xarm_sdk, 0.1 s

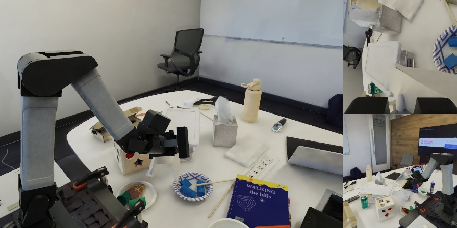R 415 32 198, 80 25 -55, -40 -46 -79, 7. Camera -23 -464 656, 64 63 -45, 70 -72 -2
arm.set_servo_cartesian([414.8, 31.8, 198.1, -124.6, -15.4, -62.5])
arm.set_gripper_position(79)

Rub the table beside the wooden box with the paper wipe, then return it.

arm.set_servo_cartesian([427.8, 30.3, 219.2, -120.0, -0.9, -64.1])
arm.set_gripper_position(0)
